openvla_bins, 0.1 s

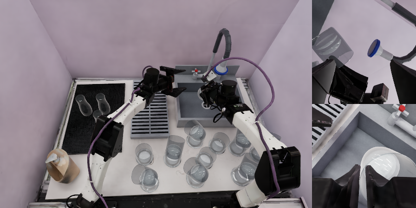R 229 -52 920, -41 -42 81, 83 -53 15, 7. L 130 -120 920, 78 -34 52, -9 -89 -44, 85. Camera 934, 1 -57 -82

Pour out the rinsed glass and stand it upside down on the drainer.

127 125 125 129 118 136 0 128 128 128 128 128 128 254
